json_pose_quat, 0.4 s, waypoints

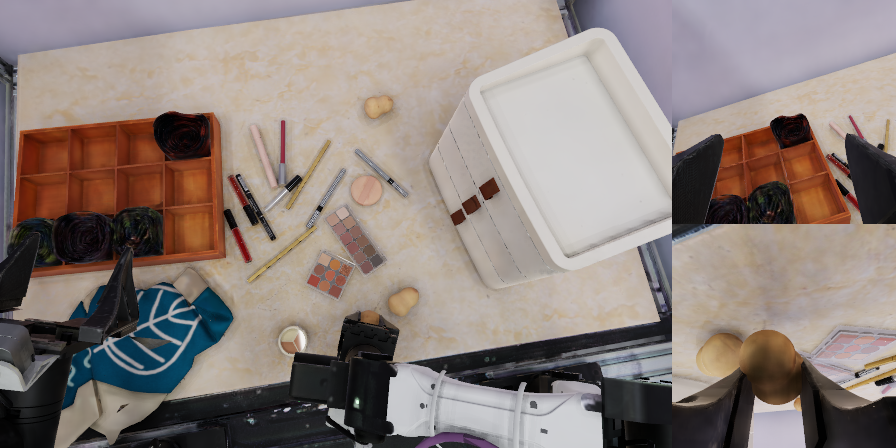R 156 -46 48, 24 -7 -97, 37 93 3, 29. L 276 263 318, 94 -30 13, -29 -95 -15, 89. Camera 157 6 764, 23 -4 -97, -16 -99 0
{"right": {"position": [0.156, -0.046, 0.048], "rotation": [0.125, 0.191, 0.973, -0.009], "gripper": 0.029}, "left": {"position": [0.276, 0.263, 0.318], "rotation": [0.061, 0.642, -0.151, 0.750], "gripper": 0.089}}

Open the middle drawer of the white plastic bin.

{"right": {"position": [0.155, -0.046, 0.025], "rotation": [0.125, 0.197, 0.972, -0.033], "gripper": 0.012}}
